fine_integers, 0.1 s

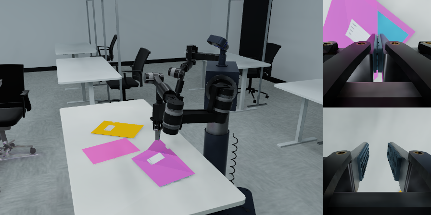R 366 -44 95, 21 25 -95, 62 71 33, 27. L 393 220 125, 3 14 -99, -23 -96 -14, 0. Base. Head 28 54. Camera 107 1694 860, 16 -92 -34, -98 -18 0
36574,-4379,9482,10459,28006,4677,2715,39318,21994,12546,-29776,3558,-216,31,0,0,0,4969,9481

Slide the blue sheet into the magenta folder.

38022,-6995,10244,10517,27983,4678,2982,40425,23815,12273,-29168,4105,-407,0,4,0,-3,4962,9473
